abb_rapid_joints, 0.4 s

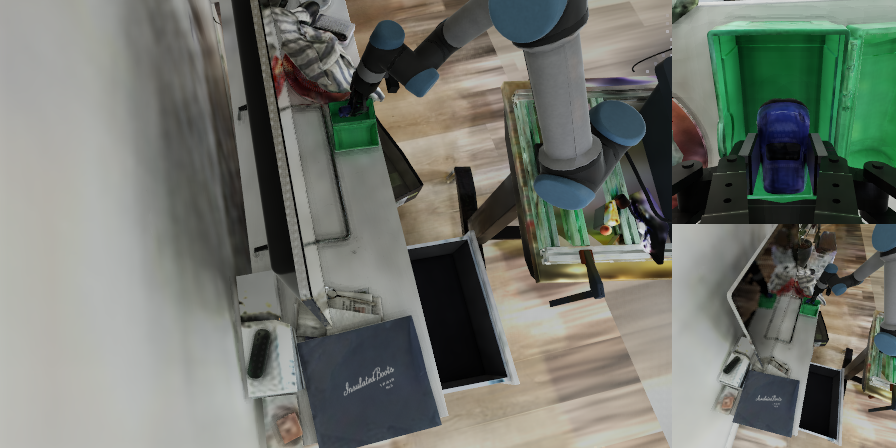R joints -221 -51 115 -164 -79 132, 553 -247 563, 26 3 -97, -13 99 0, 29. Camera 621 479 1615, -1 -32 -95, -100 1 1
MoveAbsJ [-221.5,-51.0,115.3,-164.2,-78.9,132.2], vmax, fine, tool0;
g_MoveTo 28.7;

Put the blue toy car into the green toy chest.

MoveAbsJ [-221.5,-48.3,115.1,-166.7,-78.9,132.2], vmax, fine, tool0;
g_MoveTo 0.0;
